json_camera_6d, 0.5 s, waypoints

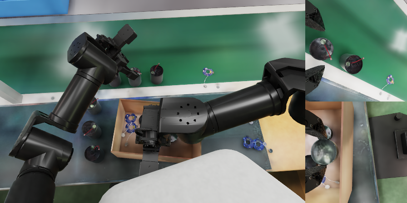R 2 148 723, 0 37 93, -100 -8 3, 58. L -84 -140 870, 40 8 91, 56 77 -31, 74. Camera 861, 0 -38 -93
{"right": {"position": [0.002, 0.148, 0.723], "rotation": [-0.085, 0.927, -0.365, -0.996, -0.078, 0.034], "gripper": 0.058}, "left": {"position": [-0.084, -0.140, 0.870], "rotation": [0.728, -0.633, -0.266, 0.556, 0.770, -0.312], "gripper": 0.074}}

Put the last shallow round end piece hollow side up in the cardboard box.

{"right": {"position": [0.002, 0.175, 0.786], "rotation": [-0.081, 0.926, -0.368, -0.997, -0.073, 0.035], "gripper": 0.051}, "left": {"position": [-0.081, -0.124, 0.906], "rotation": [0.722, -0.637, -0.270, 0.556, 0.767, -0.319], "gripper": 0.074}}
